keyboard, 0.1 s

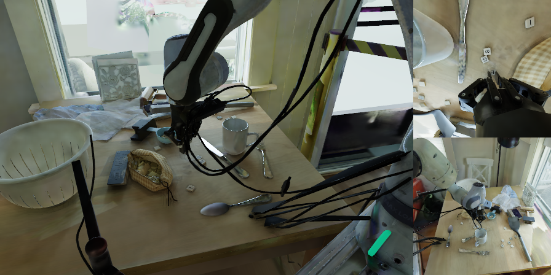R -69 528 755, 1 100 0, -73 0 -68, 17. Camera 558, 0 54 84, 100 0 0

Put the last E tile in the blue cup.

> a9 r5 w11 q1 x17
